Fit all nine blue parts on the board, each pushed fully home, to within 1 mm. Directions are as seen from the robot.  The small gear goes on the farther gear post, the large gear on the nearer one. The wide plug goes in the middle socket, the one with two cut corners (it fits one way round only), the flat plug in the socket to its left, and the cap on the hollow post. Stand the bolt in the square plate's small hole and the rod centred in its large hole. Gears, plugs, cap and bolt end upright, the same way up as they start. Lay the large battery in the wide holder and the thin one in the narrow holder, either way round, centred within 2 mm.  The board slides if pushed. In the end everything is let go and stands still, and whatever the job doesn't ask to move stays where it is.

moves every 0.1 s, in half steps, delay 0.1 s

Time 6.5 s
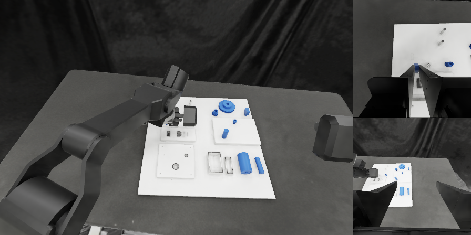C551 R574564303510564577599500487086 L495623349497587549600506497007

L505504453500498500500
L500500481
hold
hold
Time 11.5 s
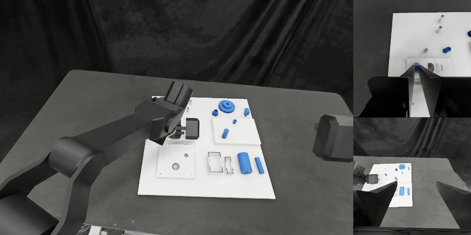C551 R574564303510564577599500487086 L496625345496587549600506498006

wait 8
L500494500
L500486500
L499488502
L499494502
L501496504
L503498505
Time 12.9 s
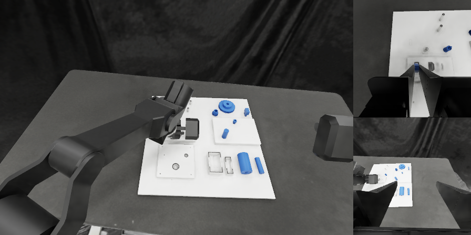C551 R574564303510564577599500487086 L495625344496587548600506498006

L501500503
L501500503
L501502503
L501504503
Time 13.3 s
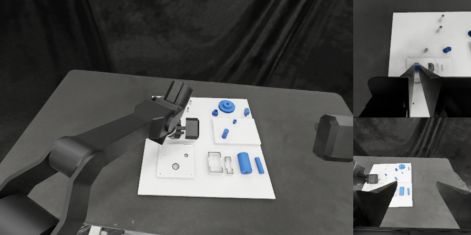C551 R574564303510564577599500487086 L496625345496587549600505498006

hold
L497504501
hold
hold
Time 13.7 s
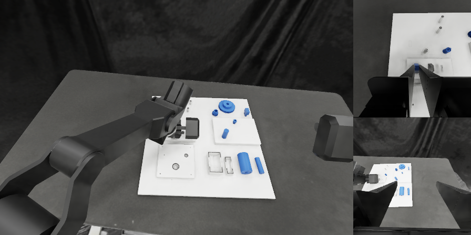C551 R574564303510564577599500487086 L496625345496587550600505498006

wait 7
L501504498
hold
L501494498
L501482498
L500482500
L503484503
L505488504
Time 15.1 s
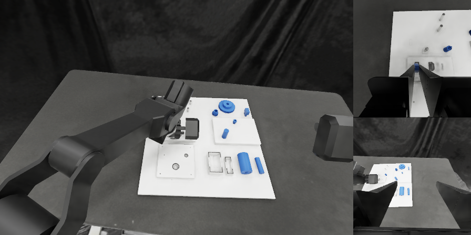C551 R574564303510564577599500487086 L495624344496588548600506498006

L503490503
L501492503
L499492504
L501492504
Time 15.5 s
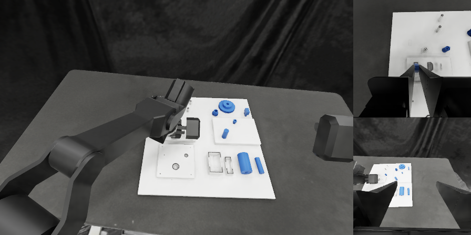C551 R574564303510564577599500487086 L496624344496588548600506498006

L501490504
L501494503
hold
hold
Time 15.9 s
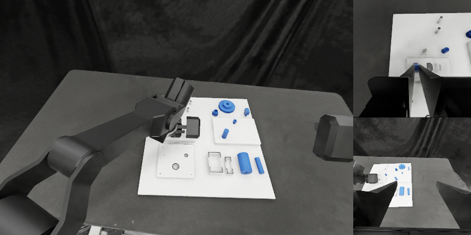C551 R574564303510564577599500487086 L496623345496587549600506498006

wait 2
L500504500
L499506502
L499506502
L500506500
L500508500
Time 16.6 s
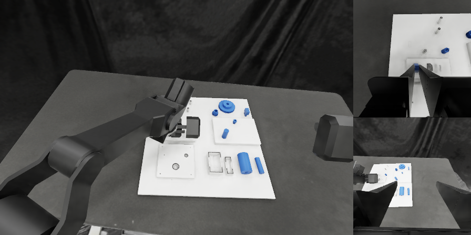C551 R574564303510564577599500487086 L496624345496587549600506498006

L500508500
L503510499
L501510498
L501508498
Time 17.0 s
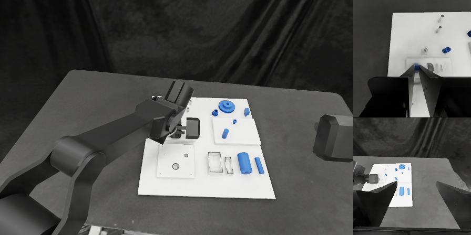C551 R574564303510564577599500487086 L496625345496587549600506498006

L500506500
hold
hold
hold
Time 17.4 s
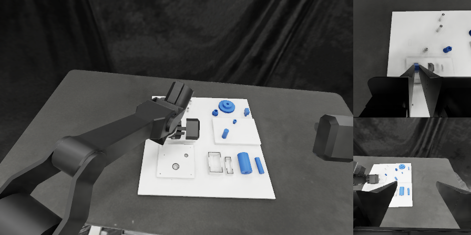C551 R574564303510564577599500487086 L496626345496587549600506498006

hold
L500504500
L500506500
L502510501
L502508501
L503506499
hold
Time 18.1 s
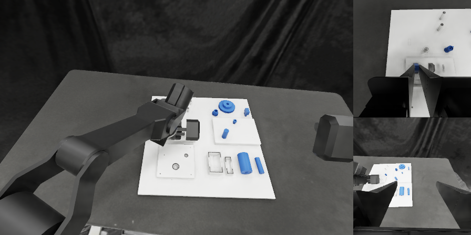C551 R574564303510564577599500487086 L496627345496587549600506498006

L500500500500500500514
L500500500500500500512
L500500500500500500508
hold
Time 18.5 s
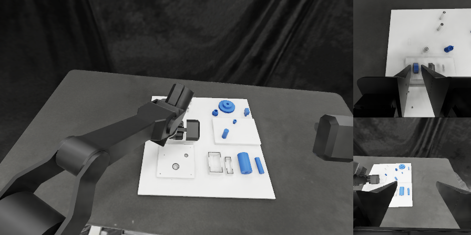C551 R574564303510564577599500487086 L496627345496587549600506498016

hold
hold
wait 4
L500488500
L500476500
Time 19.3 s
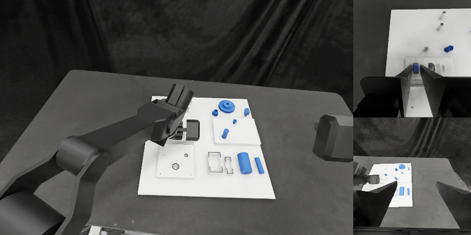C551 R574564303510564577599500487086 L496626345496587549600506498017

L500474500
L500474500500500500516
L500472500500500500516
L500480500500500500506
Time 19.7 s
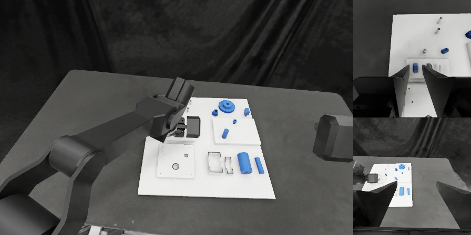C551 R574564303510564577599500487086 L496622345496587549600506498035

L501494498
hold
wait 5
L510502508501506496500
L540504530507520492500
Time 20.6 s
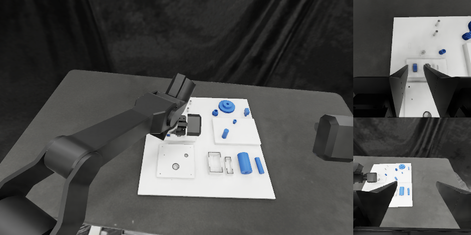C551 R574564303510564577599500487086 L497621345496587549600505497032

L580504558515538486500
L612504575523556482500
L630502579529566482500
L633498576537570483500
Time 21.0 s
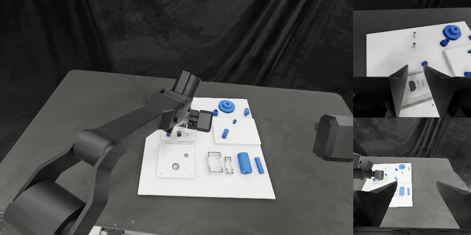C551 R574564303510564577599500487086 L520623360529577557591496458032

L625494563543568485500
L605494546542562487500
L580492531537548491500
L547494516525530494500
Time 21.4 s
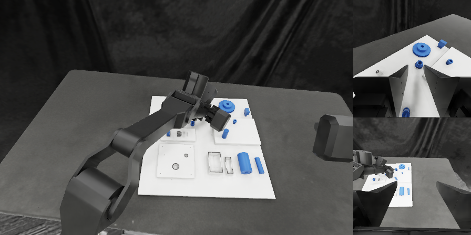C551 R574564303510564577599500487086 L539622367558558557568504427032

L519496506511512497500
L506498502
hold
hold
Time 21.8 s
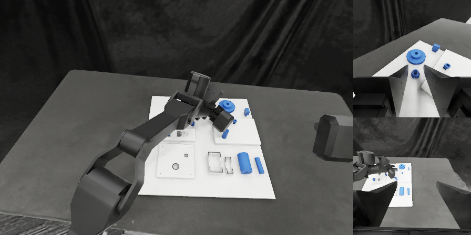C551 R574564303510564577599500487086 L541622367560556557566505425032

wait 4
L500508500
L496514501
L498518499
L498518499
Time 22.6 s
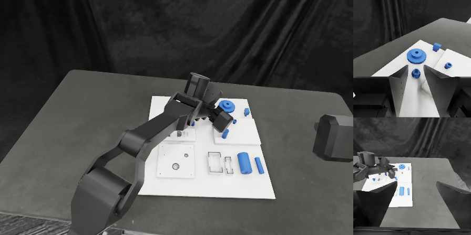C551 R574564303510564577599500487086 L540624367560556557566505425032

L500512500
L498512499500500500492
L501512498500500500492
L500508500500500500483
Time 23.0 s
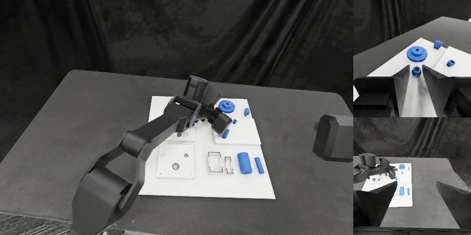C551 R574564303510564577599500487086 L540626367560556557566505425022

L503502499500500500486
L501502498500500500494
hold
L501502498
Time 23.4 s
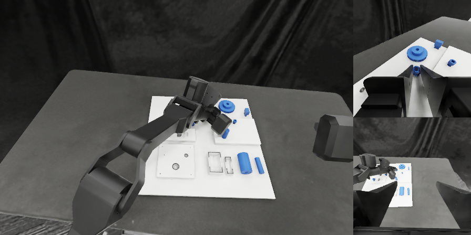C551 R574564303510564577599500487086 L540626367560556557566505425012

L500500500
L501494498
L501486498
L500478500
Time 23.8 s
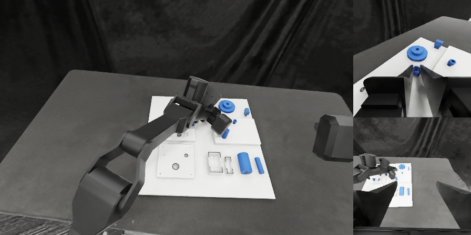C551 R574564303510564577599500487086 L540625367560556557566505425012

L499468502
L499472502
L500484500
L501494498
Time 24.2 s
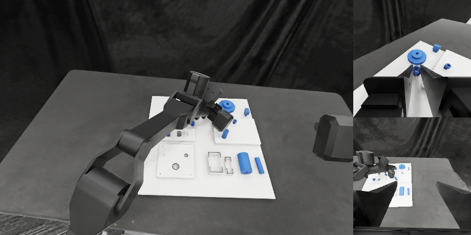C551 R574564303510564577599500487086 L540621367560556557566505425012

hold
hold
L499496502
L499496502
hold
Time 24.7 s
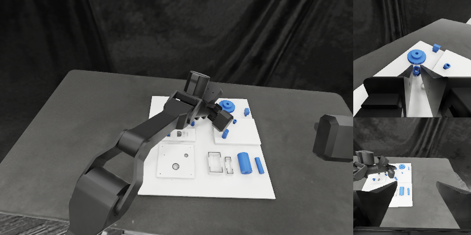C551 R574564303510564577599500487086 L540621367560556557566505425012

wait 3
L491498508500494500500
L468496525497474501500
L435498544494450500500
L408494554496432499500
L399494549499430497500
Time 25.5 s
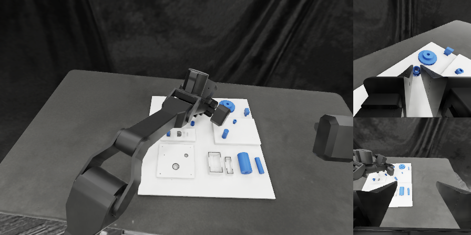C551 R574564303510564577599500487086 L530620375541557571585505447012

L412488536501438496500
L440490522501460496500
L474494508501482498500
L496504499
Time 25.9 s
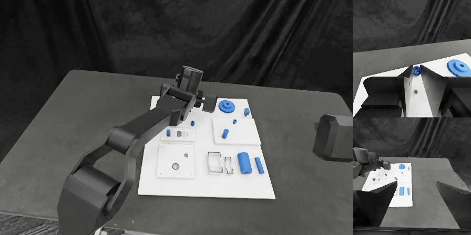C551 R574564303510564577599500487086 L517618380518556581597504475012

hold
L498506499
hold
hold
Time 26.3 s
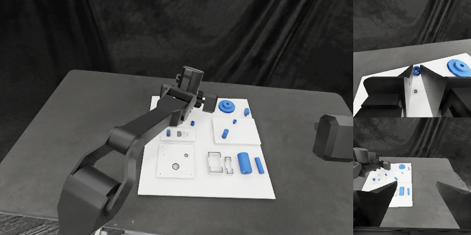C551 R574564303510564577599500487086 L517618380518556581597504475012

hold
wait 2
L502506501
L500512500
L500514500
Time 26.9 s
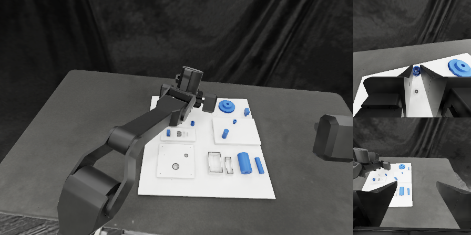C551 R574564303510564577599500487086 L517619380518556581597504475012

L502512501
L500510500
L500510500
L500508500
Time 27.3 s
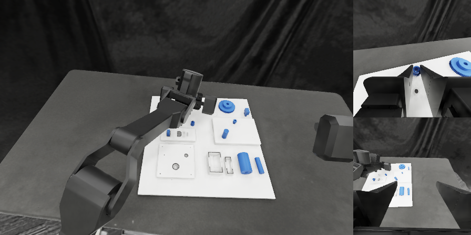C551 R574564303510564577599500487086 L517621380518556581597504475012

L500508500
L500508500
L500510500
L500510500
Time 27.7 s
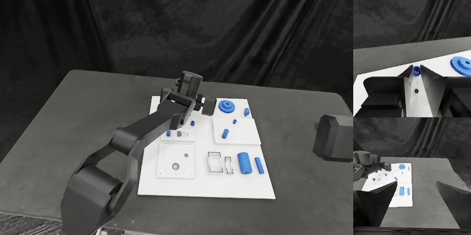C551 R574564303510564577599500487086 L517622380518556581597504475012

L498510499
L498512499
L497512501
L500512500
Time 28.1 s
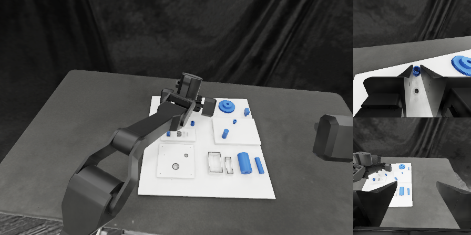C551 R574564303510564577599500487086 L517624380518556581597504475012

L499508502
L497506501
hold
hold
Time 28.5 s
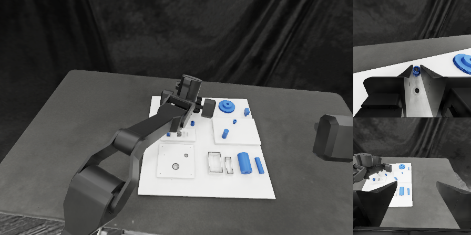C551 R574564303510564577599500487086 L517625380518556581597504475012

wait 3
L500504500
L500504500
L503504499
L499506502
L500506500
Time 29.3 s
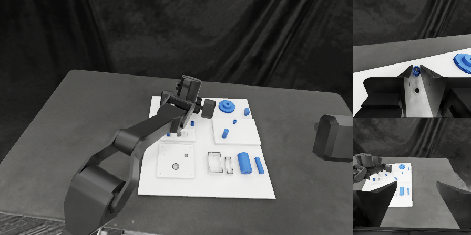C551 R574564303510564577599500487086 L517626380518556581597504475012

hold
L500500500500502500512
L503500499500502500512
L502500501500500500508
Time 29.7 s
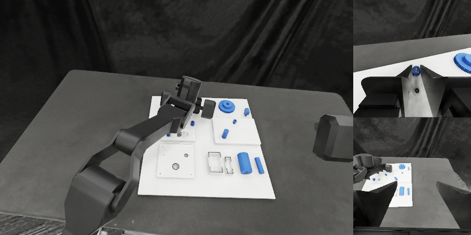C551 R574564303510564577599500487086 L517626380518556581597504475026

L500500500
L500488500
L500478500
L503478499500502500507
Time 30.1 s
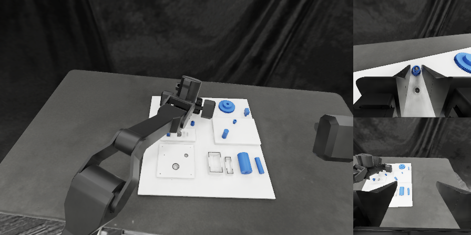C551 R574564303510564577599500487086 L517624380518556581597504475025

L503476499503500499507
L500486500
hold
hold
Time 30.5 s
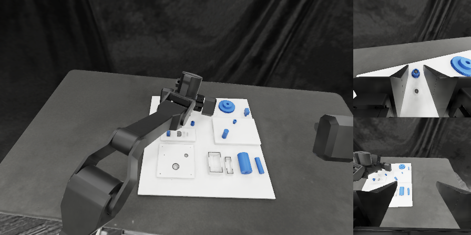C551 R574564303510564577599500487086 L517622380518555581597504475031

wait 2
L496494501
L484480499
L469456492497498501500
L449432487
L435416480497496501500
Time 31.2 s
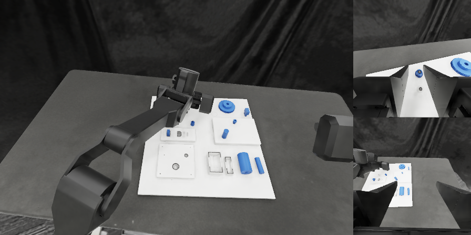C551 R574564303510564577599500487086 L512615379517557581597505477030

L422404470497494501500
L412398456496492501500
L404396440496492501500
L398396428496492501500
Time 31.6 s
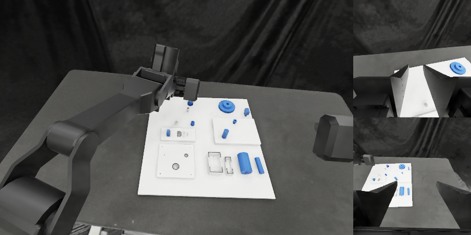C551 R574564303510564577599500487086 L492591370512559580598505482030

L394402414496492501500
L396410402494492500500
L401422391494492500500
L408434383496492501500
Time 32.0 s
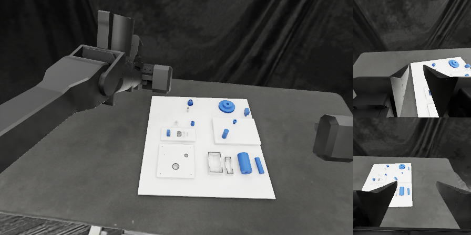C551 R574564303510564577599500487086 L473575353508561579599504487030

L415448381496492501500
L425462382494492500500
L437474386496494501500
L450482397496494501500
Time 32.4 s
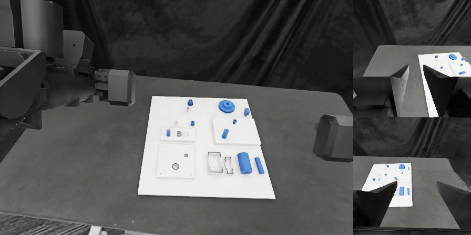C551 R574564303510564577599500487086 L458565330503563577600504493030

L460492411496494499500
L470496427
L478500446498498499500
L487500468
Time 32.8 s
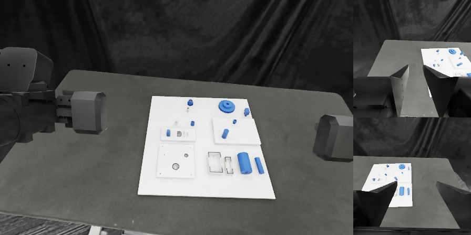C551 R574564303510564577599500487086 L451564315502565576600503495030

L496502486
hold
hold
hold
